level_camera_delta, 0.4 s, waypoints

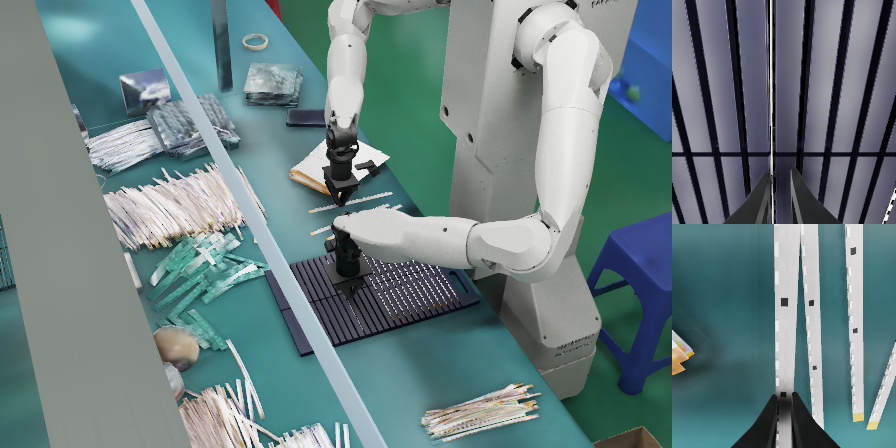R 11 1506 1703, -1 100 -7, 37 -6 -93, 8. L 30 1531 1395, 1 100 1, 93 -1 37, 13. Camera 1556, 0 68 73, 100 0 0

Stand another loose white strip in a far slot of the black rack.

R450437420460529523494 L478432514530479492509
